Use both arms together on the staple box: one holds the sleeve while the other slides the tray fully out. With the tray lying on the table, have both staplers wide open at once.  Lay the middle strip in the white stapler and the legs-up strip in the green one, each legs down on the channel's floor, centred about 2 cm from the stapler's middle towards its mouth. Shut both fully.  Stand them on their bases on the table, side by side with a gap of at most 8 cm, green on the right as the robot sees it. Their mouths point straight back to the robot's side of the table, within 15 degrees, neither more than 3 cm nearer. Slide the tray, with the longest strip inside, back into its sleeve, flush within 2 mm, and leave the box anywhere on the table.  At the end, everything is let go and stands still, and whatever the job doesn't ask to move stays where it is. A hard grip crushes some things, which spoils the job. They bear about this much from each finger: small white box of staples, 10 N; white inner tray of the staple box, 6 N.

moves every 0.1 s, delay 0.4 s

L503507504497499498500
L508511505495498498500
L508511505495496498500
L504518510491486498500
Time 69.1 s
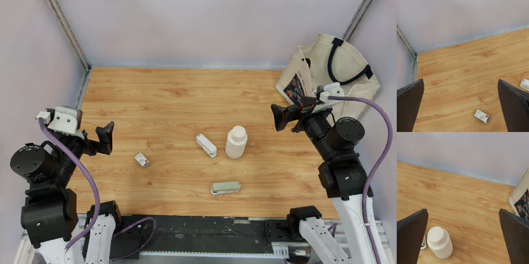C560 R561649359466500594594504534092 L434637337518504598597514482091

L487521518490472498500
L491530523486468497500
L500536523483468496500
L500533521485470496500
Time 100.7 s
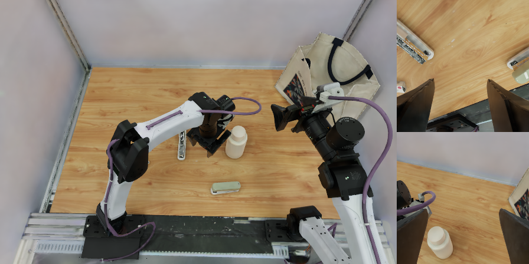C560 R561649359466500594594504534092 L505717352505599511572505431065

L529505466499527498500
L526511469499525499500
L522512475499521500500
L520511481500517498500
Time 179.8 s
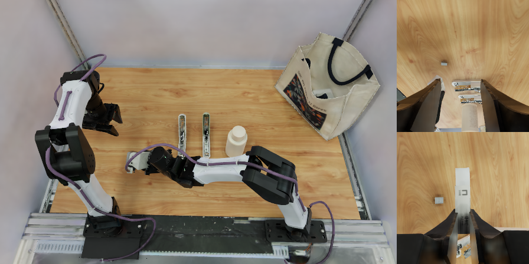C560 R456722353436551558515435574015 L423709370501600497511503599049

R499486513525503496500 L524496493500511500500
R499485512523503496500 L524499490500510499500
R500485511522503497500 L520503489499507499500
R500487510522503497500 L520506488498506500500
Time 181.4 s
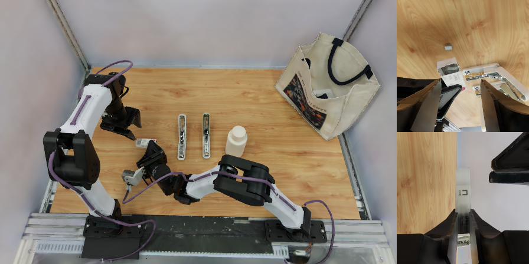C560 R452716360439511578499401513015 L440709366500600499528501596049

R502488504504503503500 L500506495497499500500
R502490504503503503500 L500504496
R501493504502503502500 L500502498
R500495503501502502500
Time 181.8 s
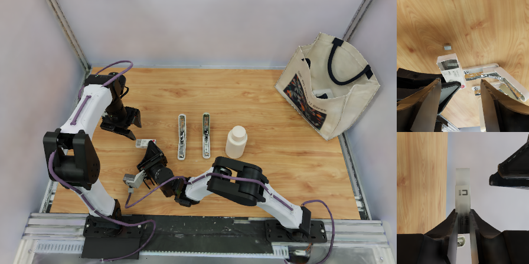C560 R451717360438506579495400504015 L440710366500600498527502596049

R499497503
R499499502
hold
R499503501
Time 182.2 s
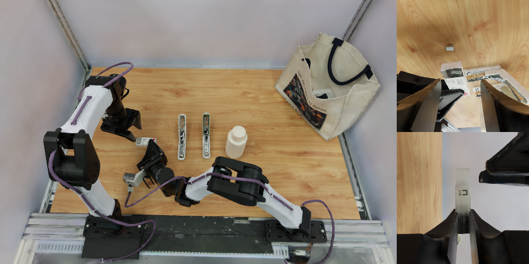C560 R452715360440504580497400502015 L440711365500600497527503596049

R499502500
hold
hold
hold
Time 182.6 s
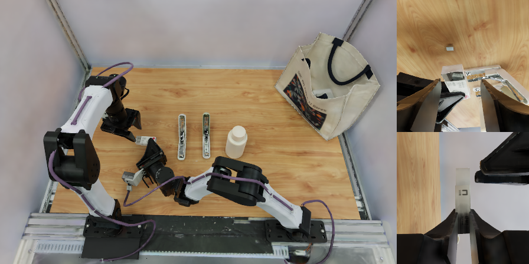C560 R452714361440502580498400501015 L440711365500600497527503596049

L500502496500493500500
L500504491500486500500
L500507490500484500500
L500505494502485500500
L500504499503488500500
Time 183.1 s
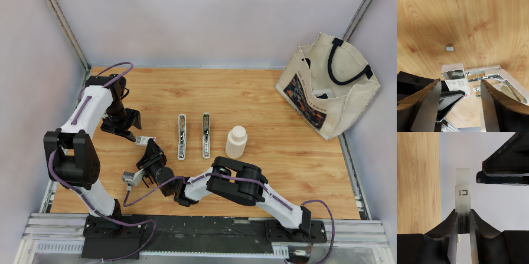C560 R452714361440503580498400501015 L440711365500600497526503596049

L500506502502492500500
L500507502502495500500
L500507503502497500500
L500506502
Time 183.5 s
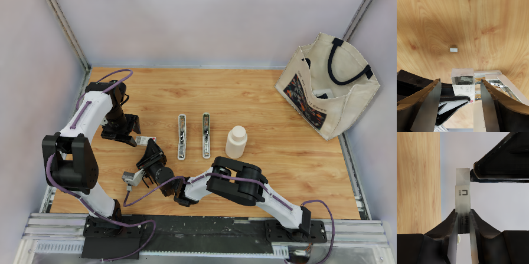C560 R452714361440503580498400501015 L440714361501600495513505599049

L500502503
L500500503
L500499502
hold
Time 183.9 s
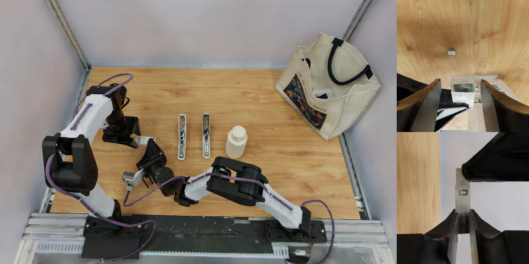C560 R452714361440503580498400502015 L440717361501600496509504599049

L500499500500500500484
L500499500500500500484
L500499500500500500488
hold
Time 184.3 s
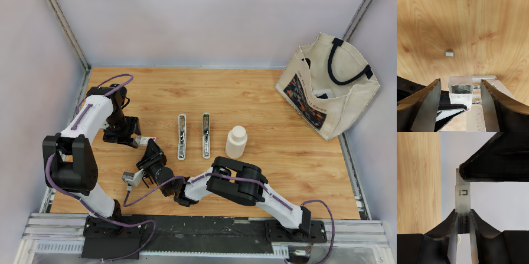C560 R452715361440503580497400502015 L440717362501600497509503600049

hold
hold
L500499500500500500494
L500499500500500500494
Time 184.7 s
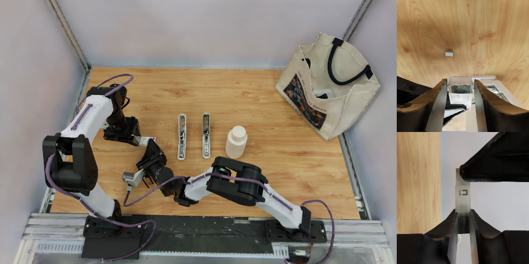C560 R452715361440503580497400502015 L440717362501600497509503600033

L500499500500500500495
hold
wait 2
L494499500
L487499501
